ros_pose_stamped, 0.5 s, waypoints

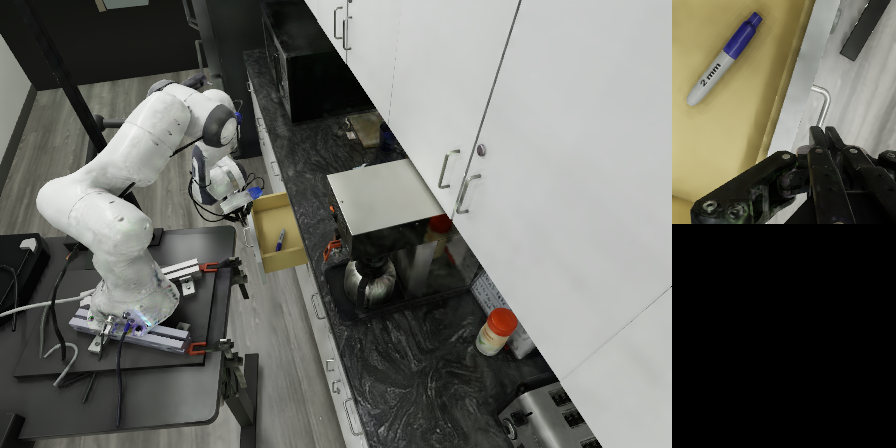R 159 493 -17, 16 -11 -98, -87 -48 -9, 6. Camera 438 -577 1162, 5 66 -75, 100 -8 0
pose: {position: {x: 0.1593, y: 0.4928, z: -0.0173}, orientation: {x: 0.855, y: -0.510, z: 0.097, w: 0.007}}
gripper: {position: 0.0064}

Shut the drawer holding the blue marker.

pose: {position: {x: 0.1163, y: 0.4911, z: -0.0488}, orientation: {x: 0.929, y: -0.353, z: 0.108, w: 0.009}}
gripper: {position: 0.0000}
